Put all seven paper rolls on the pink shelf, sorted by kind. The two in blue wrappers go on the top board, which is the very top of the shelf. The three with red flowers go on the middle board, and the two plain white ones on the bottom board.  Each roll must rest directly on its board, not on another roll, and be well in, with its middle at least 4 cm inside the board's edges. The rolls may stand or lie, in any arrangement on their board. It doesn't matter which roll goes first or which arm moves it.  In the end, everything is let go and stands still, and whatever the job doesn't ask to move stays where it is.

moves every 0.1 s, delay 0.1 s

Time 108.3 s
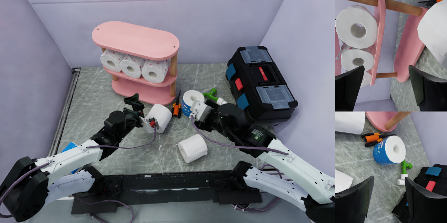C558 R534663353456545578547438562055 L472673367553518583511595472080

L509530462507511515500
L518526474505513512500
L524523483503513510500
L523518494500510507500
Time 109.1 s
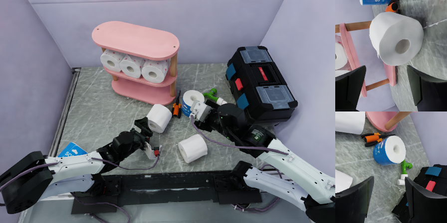C558 R534663353456545578547438562055 L478695352560536571482593468076

L511492505502503499500
L512485505503503497500
L511484506504502497500
L511484506504502497500
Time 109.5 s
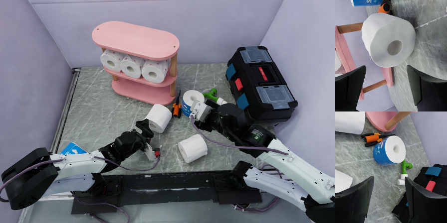C558 R534663353456545578547438562055 L478698351559539570479592466076

L511485506504502497500
L510486505503502497500
L507492503502502498500
L503497501
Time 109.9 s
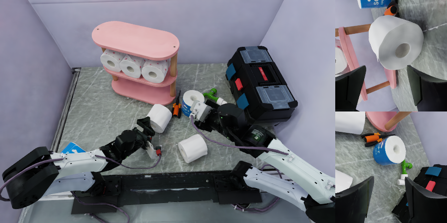C558 R534663353456545578547438562055 L480694353561536570481593469076

hold
hold
hold
L499502500
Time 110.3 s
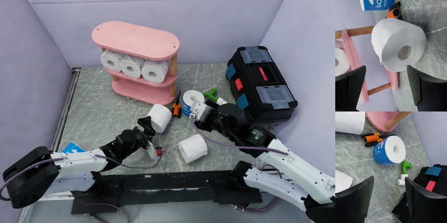C558 R534663353456545578547438562055 L481694353563535570481594470076

L499502500
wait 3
L506492506502500497500
L513483513505501494500
L516485517505501494500
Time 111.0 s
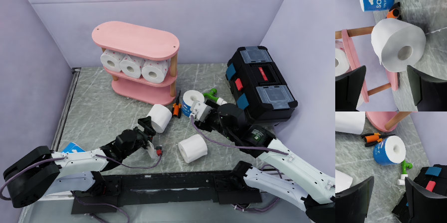C558 R534663353456545578547438562055 L482694353563535570481594470076

L516486520505501495500
L513491520504500496500
L512495520503500497500
L511499520502500498500
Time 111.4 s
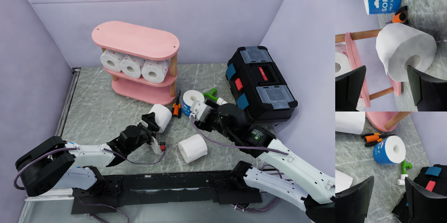C558 R534663353456545578547438562055 L486693358564532570483595472076

L510502520
L505508516500499500500
L500514512498498502500
L499510509498498502500
